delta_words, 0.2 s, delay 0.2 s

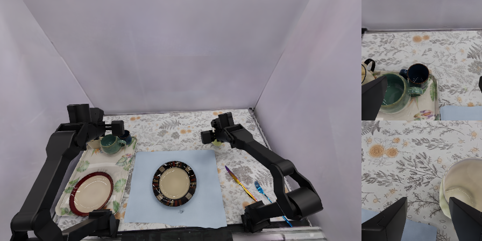R 168 653 465, -20 76 62, 97 6 24, 39. L -331 503 412, -1 64 76, 100 0 1, 86. Camera 797, -1 75 66, 100 2 0

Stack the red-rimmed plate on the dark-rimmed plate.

R right 16 down 1 away 15 tipaway 1 ccw 1 tipright 4 open 1 L right 0 tipaway 0 open 1
